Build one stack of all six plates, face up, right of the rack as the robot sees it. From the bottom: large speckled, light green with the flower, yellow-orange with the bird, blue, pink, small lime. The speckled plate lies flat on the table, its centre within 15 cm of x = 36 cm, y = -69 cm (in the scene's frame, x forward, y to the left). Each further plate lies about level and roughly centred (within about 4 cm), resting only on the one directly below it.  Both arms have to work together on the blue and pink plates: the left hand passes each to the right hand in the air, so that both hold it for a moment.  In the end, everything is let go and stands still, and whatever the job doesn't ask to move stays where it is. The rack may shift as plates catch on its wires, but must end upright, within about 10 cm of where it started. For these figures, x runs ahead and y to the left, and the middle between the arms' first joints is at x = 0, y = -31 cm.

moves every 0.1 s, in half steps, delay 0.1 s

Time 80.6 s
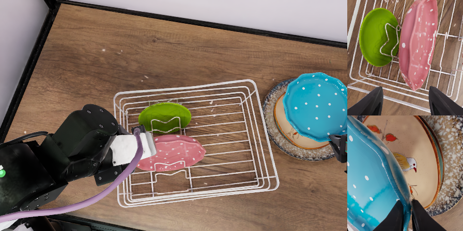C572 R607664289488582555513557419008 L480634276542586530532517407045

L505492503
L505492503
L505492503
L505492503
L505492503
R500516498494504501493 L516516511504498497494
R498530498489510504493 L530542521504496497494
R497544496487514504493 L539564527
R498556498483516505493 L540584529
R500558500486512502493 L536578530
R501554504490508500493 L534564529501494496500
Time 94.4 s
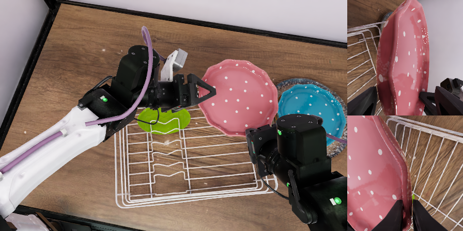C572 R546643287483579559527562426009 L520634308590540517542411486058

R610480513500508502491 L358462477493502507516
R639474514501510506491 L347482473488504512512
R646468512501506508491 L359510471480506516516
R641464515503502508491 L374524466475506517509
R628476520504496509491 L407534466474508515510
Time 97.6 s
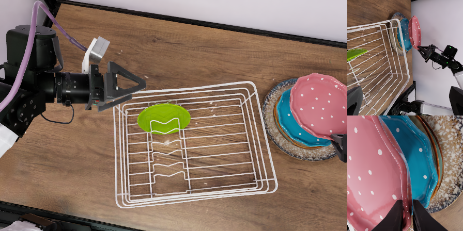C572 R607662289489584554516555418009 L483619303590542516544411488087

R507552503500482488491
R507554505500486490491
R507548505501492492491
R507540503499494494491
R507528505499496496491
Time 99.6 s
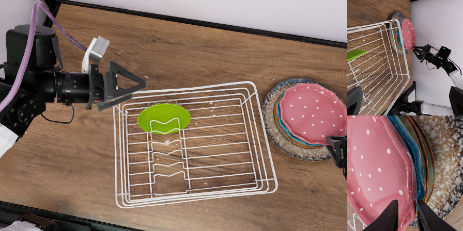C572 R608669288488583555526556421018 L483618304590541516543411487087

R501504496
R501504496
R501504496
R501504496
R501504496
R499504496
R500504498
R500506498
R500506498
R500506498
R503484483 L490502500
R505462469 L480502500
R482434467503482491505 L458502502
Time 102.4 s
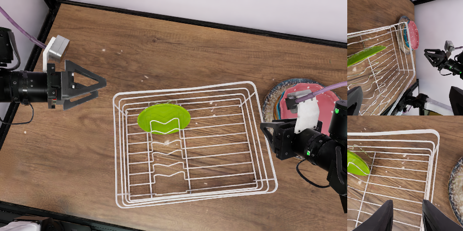C572 R554641293462574556592523532029 L464618304589541517544411487087

R386528543526422455500
R384524543528422454500
R382522544531422456500
R383524541529422456500
R395526537525428459500
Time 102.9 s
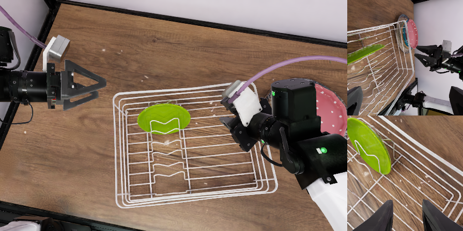C572 R528642299453576546563492577029 L464618304590541516543411488087

R406530533522434462500
R432536518515450469500
R453538510508462474500
R476538502501476482500
R490534502498486486500
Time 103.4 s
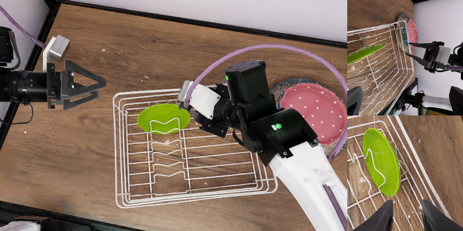C572 R514642304451577542535473590029 L464618304590541516543411488087

R496534499494494491500
R497534496493496493500
R496534499493498493500
R496532499493498495500
R496530499493498495500
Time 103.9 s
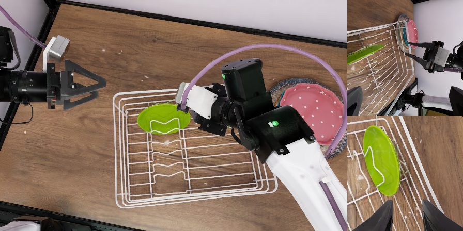C572 R514643304452578541530471591029 L464618304590541516543411488087

R498520498
R500510498
hold
hold
hold
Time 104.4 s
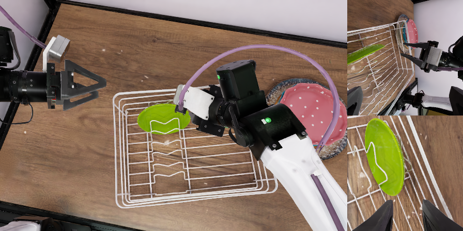C572 R513646304454580538529473592029 L464618304590541516543411488087

R477518510500498500500
R456538518498494500500
R444556528
R444562539
R456550540505500503500
R463532543509504506500
R471514540510506508500
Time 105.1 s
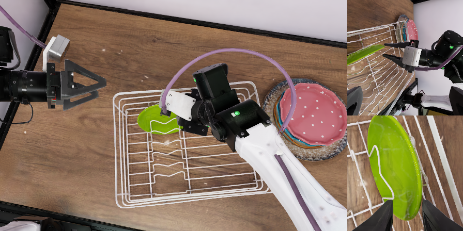C572 R505659306454583532523476594029 L464618304590541516543411487087

R476506535510506508500
R483498528507506507500
R490492522505506507500
R491490518505504505500
R493488516505504505500
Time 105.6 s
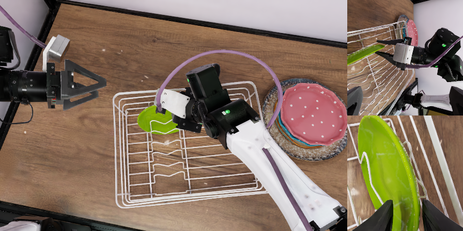C572 R502663309454582534524474594029 L464618304590541516543411487087

R494490513503504506500
R494492513503504506500
R496494511503504504500
R497496509
R499498504
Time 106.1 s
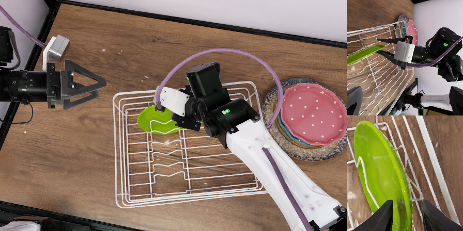C572 R502661310453581536525473593029 L464618304590541516543411487087

hold
hold
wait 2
R500504500
R498506502
R498504502500500500471
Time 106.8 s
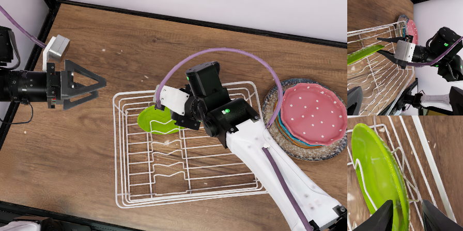C572 R502661311453580536526473593029 L464618304590541516543411487087

R498504502500500500471
R498500500500500500483
R500502502500500500494
R500502502500500500494
R500502502502500500494
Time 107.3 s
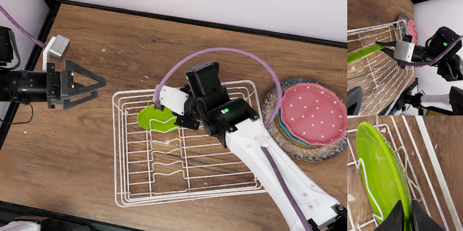C572 R501662311452580536526474593007 L464618304590541516543411487087

R502486498514498501494
R501470492527494503494
R499448496529494505494
R500426500525496504494
R498398513518496501494
R499372518517496503494
R505348526513496504494
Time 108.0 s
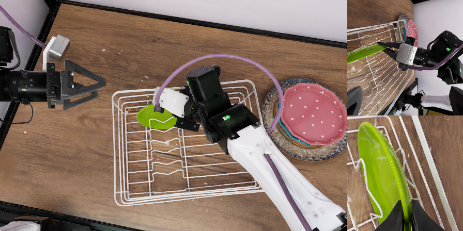C572 R501657311452577541526467591006 L464618304590541516543411487087

R515354528509496503494
R558384528498496498494
R601422529487496494494
R628484501471516507494
R630520475463532523494
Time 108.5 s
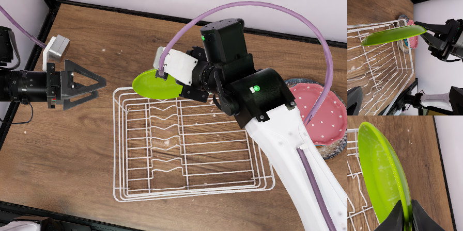C572 R506629322450571550529460587006 L464618304590541516543411487087

R610534446460546540494
R593502443469554552494
R584458460484562560494
R587442474493568562494
R592452479491570561494
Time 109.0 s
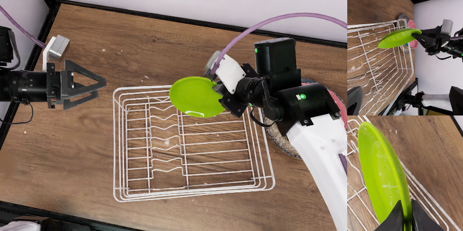C572 R529641315454576546561489579006 L464618304590541516543411487087

R591468477487570561494
R591476477484568560494
R593480473484568560494
R594476471484568560494
R594476469486568559494
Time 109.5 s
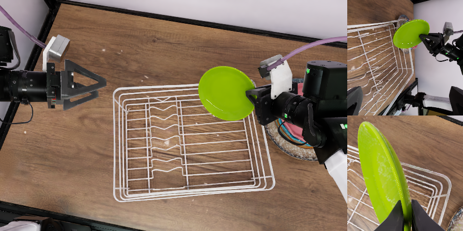C572 R549641312458570558589519542006 L464618304590541516543411487087

R596476469486568559494
R596480467486568557494
R598484466484568558494
R597488464484568558494
R597492462484568558494
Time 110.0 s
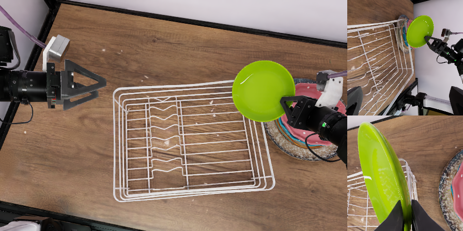C572 R573642307469567568586550489006 L464618304590541516543411487087

R595496461484566556494
R593504461482566556494
R590512459482566556494
R586540458480566556494
R582568457476566559494
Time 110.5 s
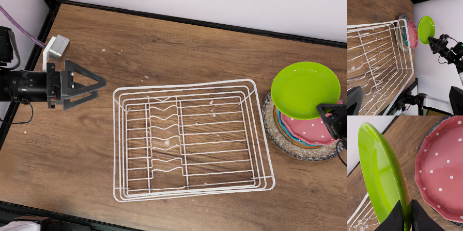C572 R592643303481567572558567453006 L464618304590541516543411487087

R564590462477558553494
R554598474482550546494
R534580484490536534494
R523558492496526523494
R514528498502514514494
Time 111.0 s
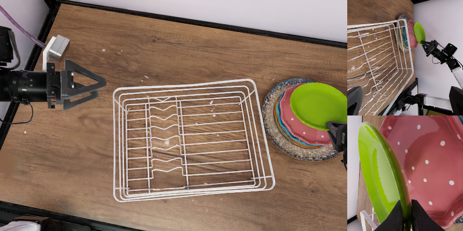C572 R604661297486574566518567428006 L464618304590541516543411487087

R508510499505508507494
R506502497505504503494
R503504493
R501504492
R500506490
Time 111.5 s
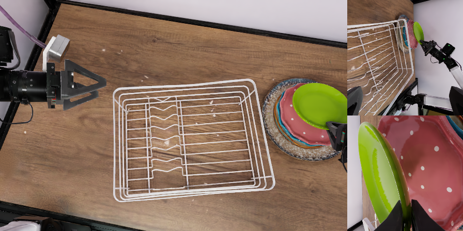C572 R605661298487573568514569429006 L464618304590541516543411487087

R498504490
R499498494
R498492498
R496490501
R496490501
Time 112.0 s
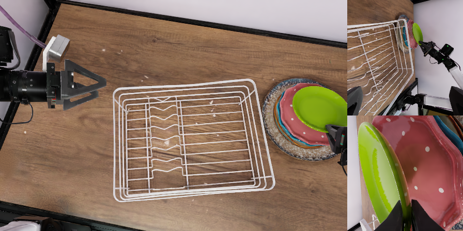C572 R606663296487573567512568428006 L464618304590541516543411487087

R498492500
R498492500
R498492500
R500494500
hold
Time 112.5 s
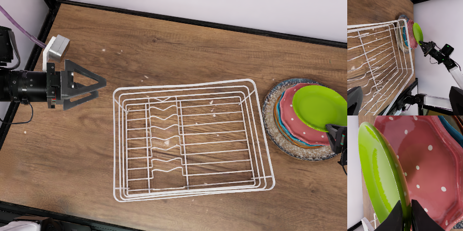C572 R605662297486572568513569429006 L464618304590541516543411487087

hold
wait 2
R498520500
R498540502500500502494
R498550502
R501554504
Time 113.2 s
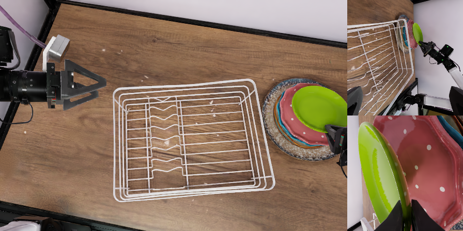C572 R605664296487572568513570429006 L464618304590541516543411487087

R501548508
R503544508
R503532506
R501524506
R501516504492500501514
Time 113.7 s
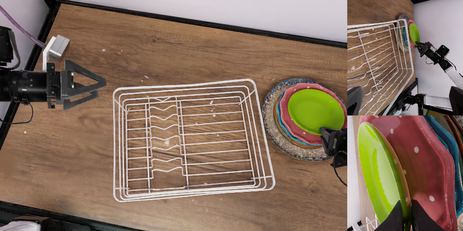C572 R605669296487571569513570430006 L464618304590541516543411487087

R500516500484500501508
R501512494473500499509
R504508487465502498500
R503512485469502497500
R497524482473500499500
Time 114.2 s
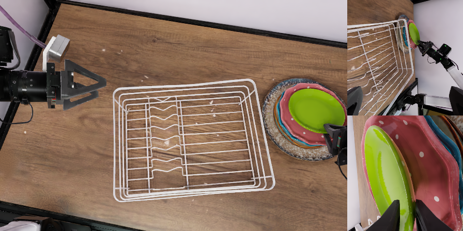C572 R607666297488574567513568427015 L464618304590541516543411487087

R493534481478498500500
R494532487482498499500
R497526492486498499500
R497524494486498499500
R497520496487498498500
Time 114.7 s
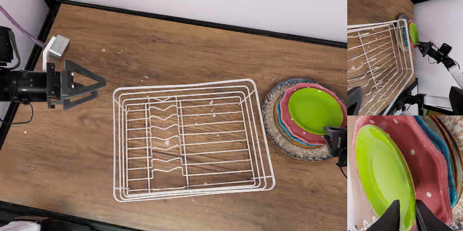C572 R606668295488578561512562423015 L464618304590541516543411487087

R500510498494498499500
hold
hold
hold
hold
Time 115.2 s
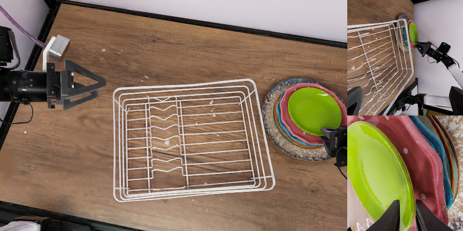C572 R606669295488581558514559421015 L464618304590541516543411487087

hold
R504486487
R506470475
R504440455500500500513
R505410438504500499513
R496376432506500499538
R481366428504498501531
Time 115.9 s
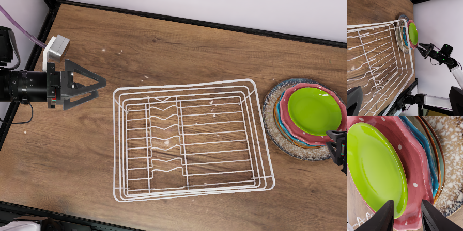C572 R607663289489581557514558420032 L464618304590541516543411487087

R470380432501498504540
R464400435499496506523
R467432443496498509524
R471452452496498509511
R478472469497498507506
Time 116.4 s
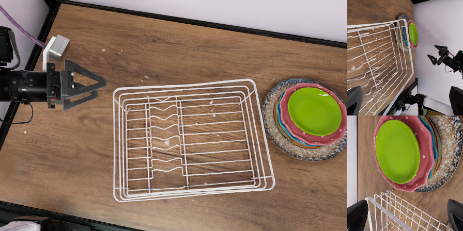C572 R605642280490580559515560421084 L464618304590541516543411487087

R484484478499498506500
R490488488
R492486491
R495484495
R497484496
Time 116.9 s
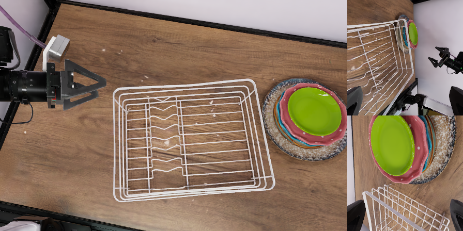C572 R603641277488582556514557419086 L464618304590541516543411487087

R497486496
R498488498
R498494500
hold
hold
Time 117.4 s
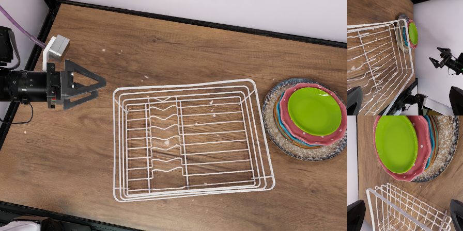C572 R602639277488580558514560421086 L464618304590541516543411487087

hold
hold
hold
hold
hold
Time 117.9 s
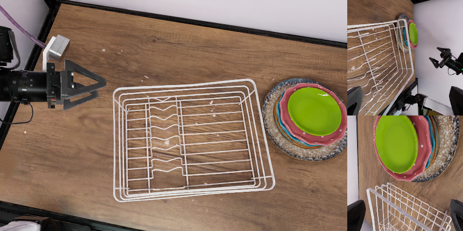C572 R602639277487580558514560421086 L464618304590541516543411487087

hold
hold
hold
hold
hold
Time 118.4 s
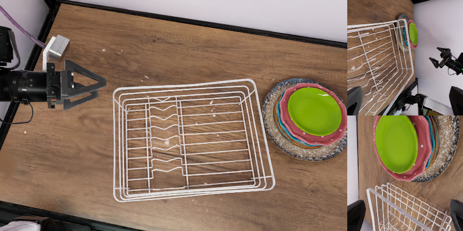C572 R602639277487580558514560421086 L464618304590541516543411487087

hold
hold
hold
hold
hold
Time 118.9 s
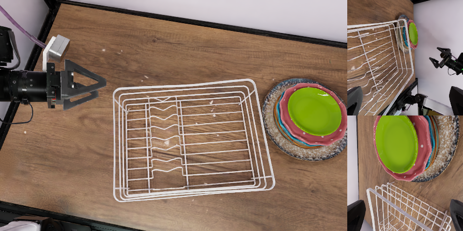C572 R602639277487580558514560421086 L464618304590541516543411487087

done
